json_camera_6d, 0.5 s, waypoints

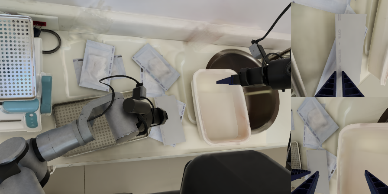R 273 -50 872, -66 1 75, 75 1 66, 76. L 51 85 911, 43 8 90, 88 -27 -39, 11. Camera 852, 34 -28 -90
{"right": {"position": [0.273, -0.050, 0.872], "rotation": [0.004, -1.000, 0.015, 0.751, 0.013, 0.660], "gripper": 0.076}, "left": {"position": [0.051, 0.085, 0.911], "rotation": [-0.210, -0.960, 0.187, 0.879, -0.269, -0.394], "gripper": 0.011}}

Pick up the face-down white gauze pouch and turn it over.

{"right": {"position": [0.273, -0.050, 0.872], "rotation": [0.005, -1.000, 0.015, 0.751, 0.013, 0.660], "gripper": 0.076}, "left": {"position": [0.052, 0.086, 0.911], "rotation": [-0.206, -0.960, 0.189, 0.881, -0.266, -0.390], "gripper": 0.000}}
